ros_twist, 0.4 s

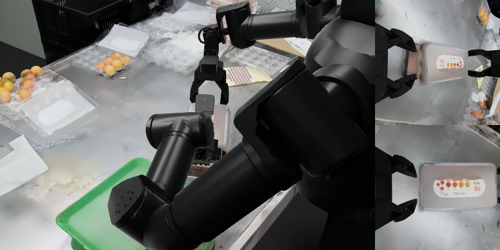R 539 -257 63, -8 12 -99, 83 56 0, 68. L 394 -51 63, 35 -50 -79, -82 -57 0, 69. Camera -164 663 878, 52 -60 -61, -76 -66 0

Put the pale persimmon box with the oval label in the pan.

right_twist: {linear: {x: -0.019, y: 0.019, z: 0.001}, angular: {x: 0.02, y: 0.00, z: -0.04}}
right_gripper: {position: 0.069}
left_twist: {linear: {x: 0.016, y: -0.018, z: 0.002}, angular: {x: 0.00, y: 0.01, z: -0.04}}
left_gripper: {position: 0.070}
